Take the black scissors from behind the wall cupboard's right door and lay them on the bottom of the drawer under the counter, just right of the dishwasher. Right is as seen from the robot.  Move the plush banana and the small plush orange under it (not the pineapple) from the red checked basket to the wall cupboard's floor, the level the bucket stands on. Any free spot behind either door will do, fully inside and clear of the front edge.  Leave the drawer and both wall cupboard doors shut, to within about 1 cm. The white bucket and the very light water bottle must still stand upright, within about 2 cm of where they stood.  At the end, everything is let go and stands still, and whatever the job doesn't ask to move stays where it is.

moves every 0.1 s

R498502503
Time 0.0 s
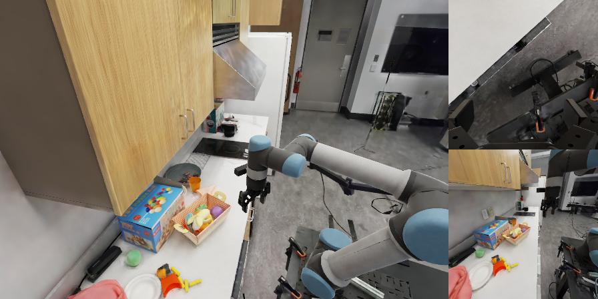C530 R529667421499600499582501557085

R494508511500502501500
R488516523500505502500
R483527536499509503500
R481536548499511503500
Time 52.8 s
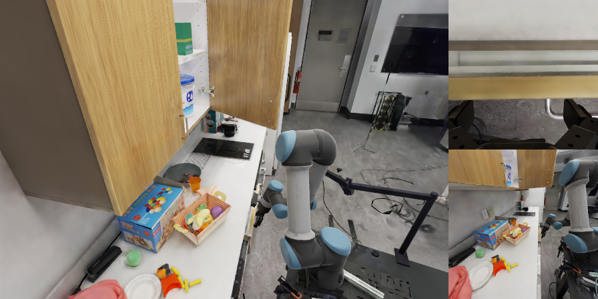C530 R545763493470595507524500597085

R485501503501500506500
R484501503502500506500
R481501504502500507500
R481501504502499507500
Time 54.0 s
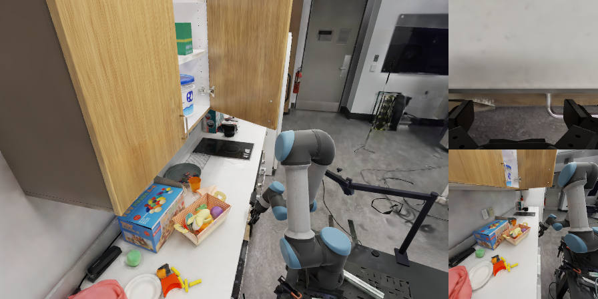C530 R537758493457590510523500597085

R521444485497500488500
R515435485497503485500
R510434485498506486500
R497439487500514493500
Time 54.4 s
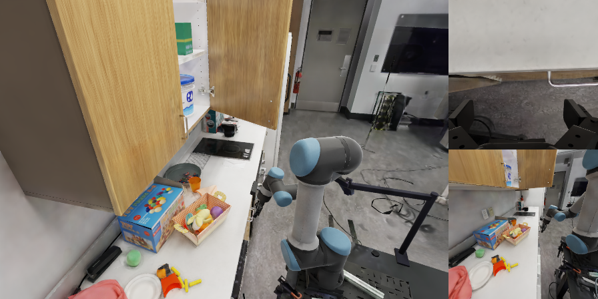C530 R542736488472596508528500596085

R489445488501519499500
R482451490502523504500
R482452490502523504500
R482453490503523504500
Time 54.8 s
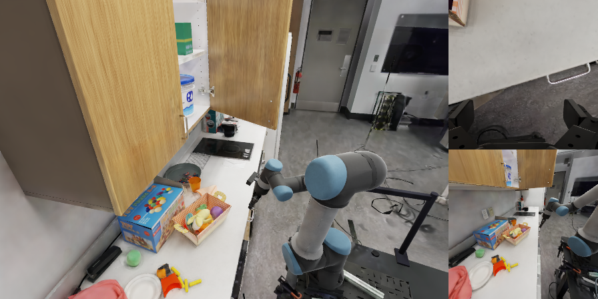C530 R537718484474595517553500585085

R483452490503522504500
R482452490503522504500
R482451490502522504500
R488469493502515502500
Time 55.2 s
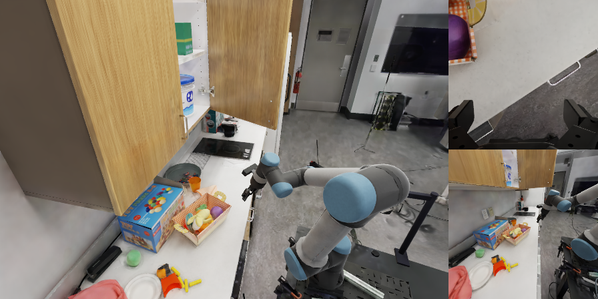C530 R531702480475593527574500567085

R495485497501506501500
hold
hold
hold
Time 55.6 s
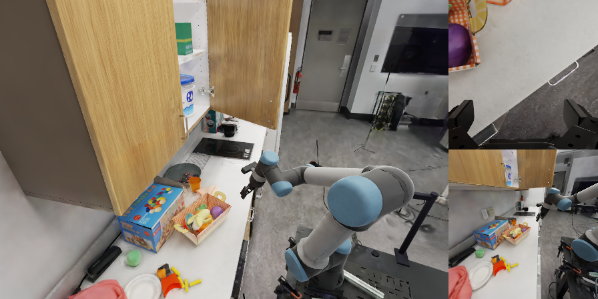C530 R531700480476593528576500565085

hold
R499499500
R497499500499502500500
R495499500498504500500
R493500500497507499500
R491501500496508499500
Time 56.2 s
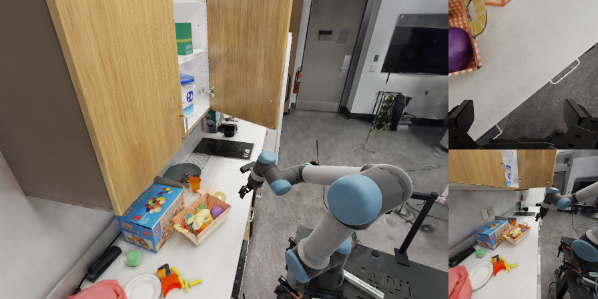C530 R529700480478594527579501561085

R488501499495510498500
R486501499495511498500
R484501498495513497500
R482501498495515496500
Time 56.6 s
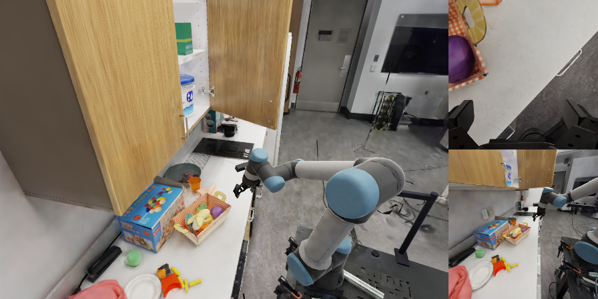C530 R524700480484596524587502548085

R480501496495516496500
R478501496496517496500
R476502494497518495500
R474502494498519495500
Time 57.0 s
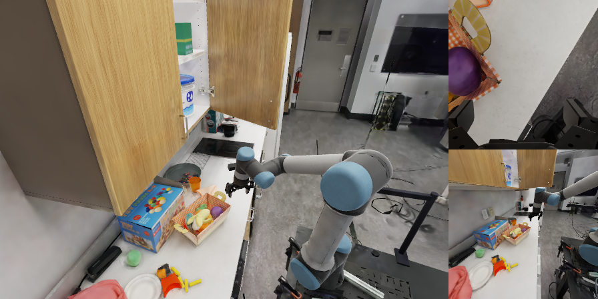C530 R516700478494597522596499528085

R472503492499520494500
R471503491500520495500
R469503489502520494500
R469502488503519495500
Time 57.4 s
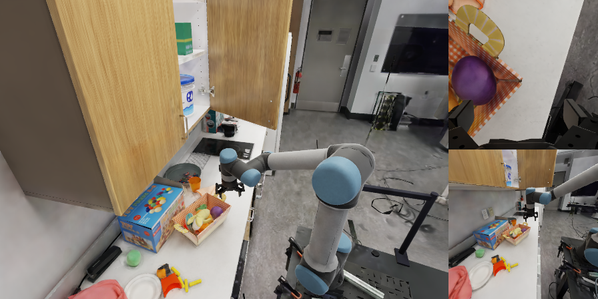C530 R505701475506597523600493504085

R468503486505519495500
R468503485506519495500
R467503483507518496500
R467503483508517496500
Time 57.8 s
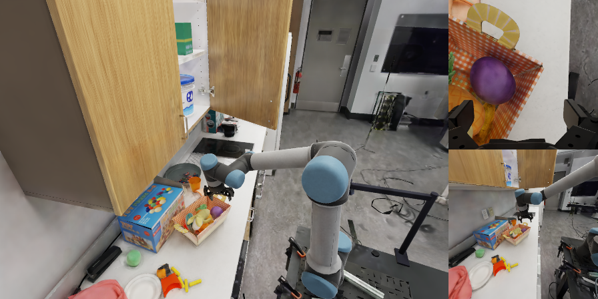C530 R494701470518595527597488480085

R468503481509516497500
R469504481510515498500
R470504480510514499500
R471504480510513499500
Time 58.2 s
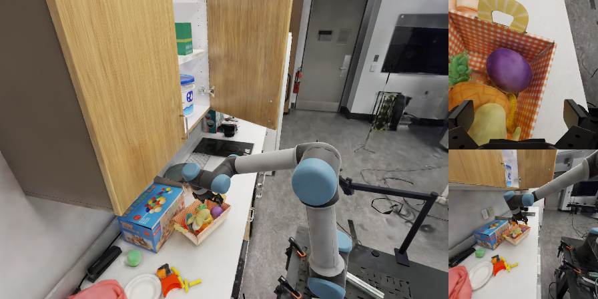C530 R483702463526590534591489461085

R473503479510512500500
R475503480510510500500
R478504481509509501500
R480504484508507501500
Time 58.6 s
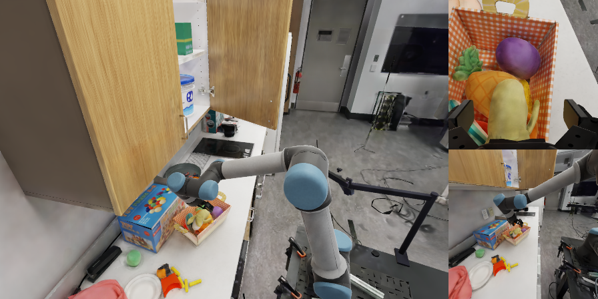C530 R474703457530586541585495448085

R484503485507506501500
R486502488506505501500
R490502491504504500500
R494503495503502500500
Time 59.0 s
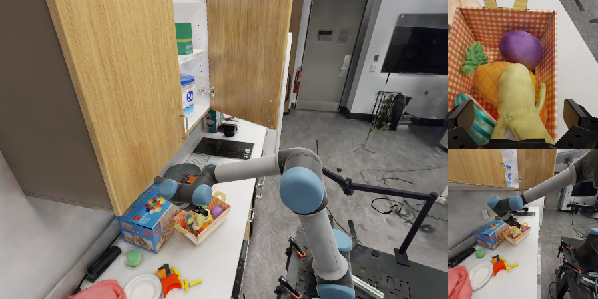C530 R469703453532583545582499443085

R497502497
R499502499
hold
R500502500
R500502500
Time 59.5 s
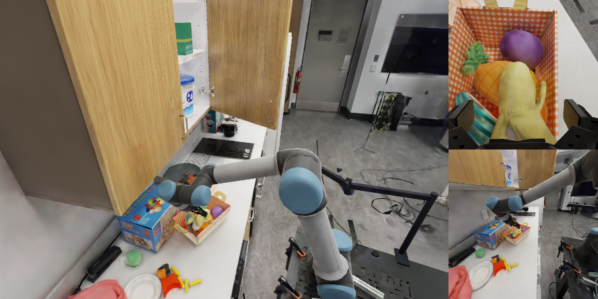C530 R469703452532583546582500443085

hold
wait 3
R501514503
R505538509
R507547512500499500500
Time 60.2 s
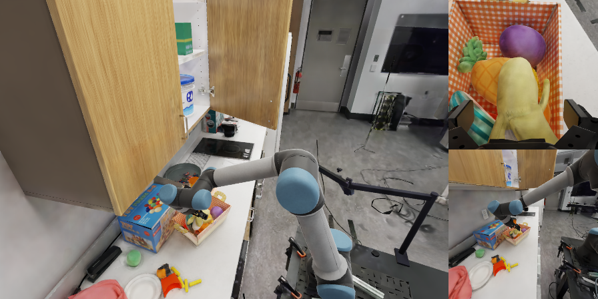C530 R470711454532583546582500443085

R506531509
R502510503
hold
hold
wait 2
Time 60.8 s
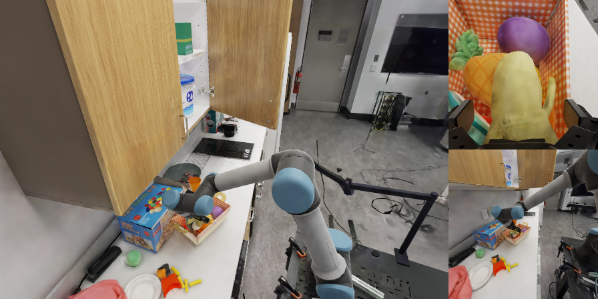C530 R470716455532583546583500444085

R501500501500500500460
R501500501500500500460
R501500501500500500460
R500499500500500500460
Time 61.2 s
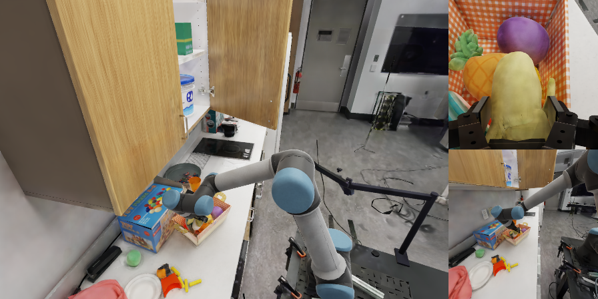C530 R471716455532583546583500444049

R500499500500500500460
R500499500500500500460
R500499500500500501463
R500499500500500501463
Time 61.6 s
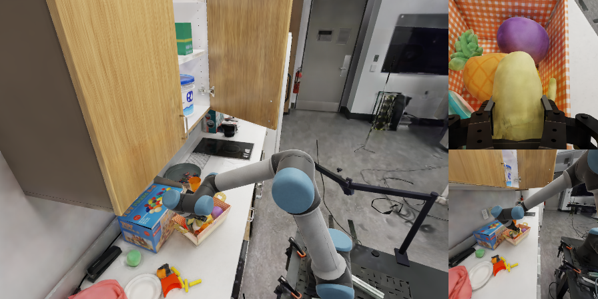C530 R471716455532583546583500444038

R500499500500500500463
hold
hold
hold
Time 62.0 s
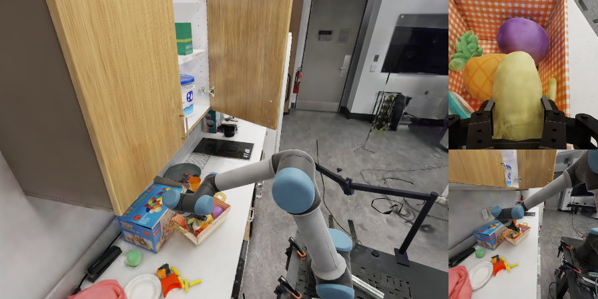C530 R471716455532583546583500444038

hold
R500490500
R500480500
R501464500
R501455501
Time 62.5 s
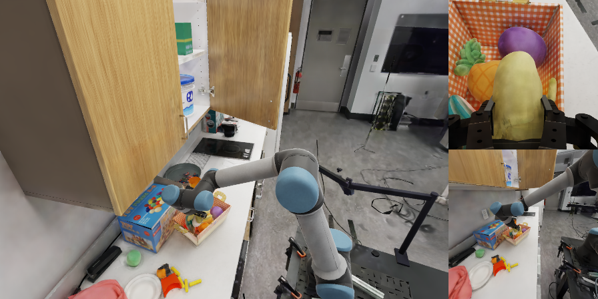C530 R471708455532583546583499444038

R503442504500498501490
R503436507500495501490
R507435513502488501490
R508438517503483501490
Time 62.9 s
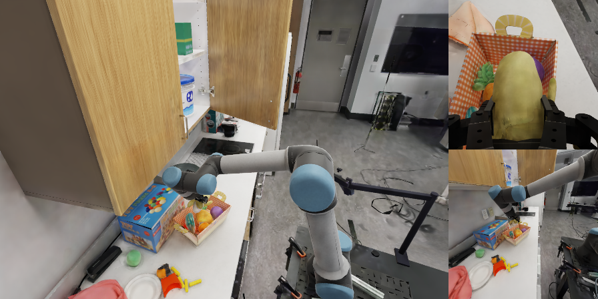C530 R473687458527582550587501451038

R511443521504479501490
R510445521503478500490
R511447522503478500490
R511447522503478500490
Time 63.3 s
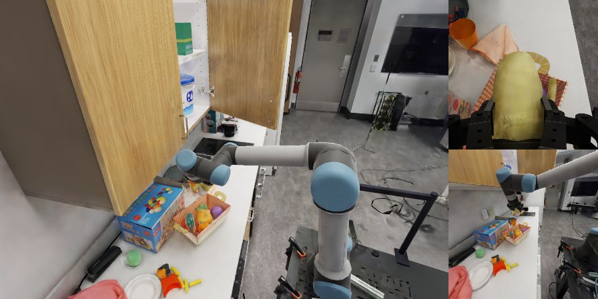C530 R476667465512580558597502477038

R511447522503478501490
R511448521504478501490
R511448521504478501490
R511449520504478500490
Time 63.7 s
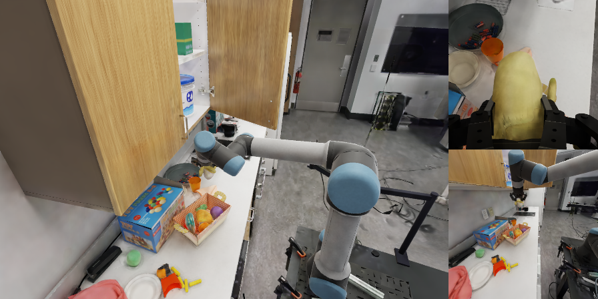C530 R480649473494578563600504505038

R511448520503477500490
R511448520503477500490
R511447521503477501490
R510447521503478501490
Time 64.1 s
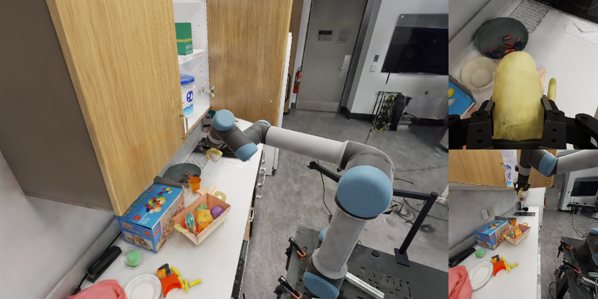C530 R484631480476576561594503533038

R510446521503478501490
R511446520504478501490
R511446520504478501490
R511447520504478501490
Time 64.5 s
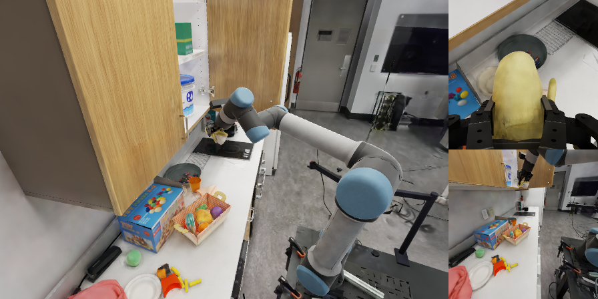C530 R488612487459573555582502558038

R511446520503478500490
R511446520503477500490
R507465512502485500490
R503485506501494501490
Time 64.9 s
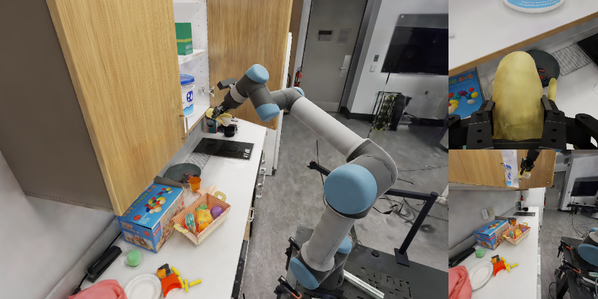C530 R491596493447571546566500575037

hold
hold
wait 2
R496498502500499500490
R482493508501497501490
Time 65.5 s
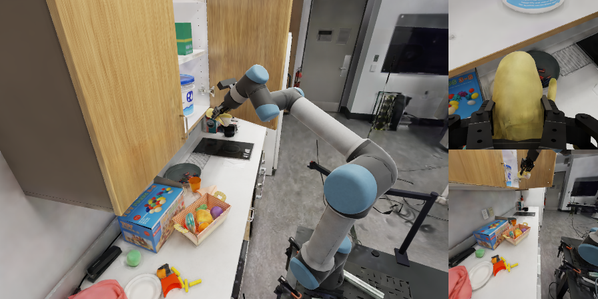C530 R490596494447571546566500575037

R461488517501494501490
R438485524502491502490
R421487528502488503490
R409492528502486504490
